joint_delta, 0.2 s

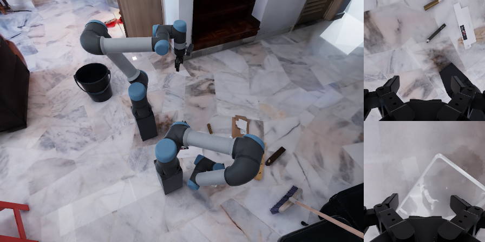R joints -232 -18 141 -204 -78 -38, 299 -333 23, 6 25 -97, -25 -93 -26, 85. L joints -204 -117 117 -89 -90 18, 325 254 608, -1 2 -100, -67 -74 0, 85. Camera -139 -738 1451, 26 54 -80, 90 -44 0

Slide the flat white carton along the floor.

R320500502499500499500
